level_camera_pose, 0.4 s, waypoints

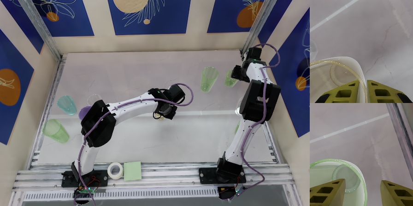R 448 876 689, 13 87 47, 95 4 -32, 39. L 48 875 471, 16 93 32, 87 3 -50, 6. Camera 948, -1 86 51, 100 2 0
R612719422513587547595504468039 L512719368516593532587503450006

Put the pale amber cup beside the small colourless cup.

R612719422513587547595504468034 L512719368516594532587502450000
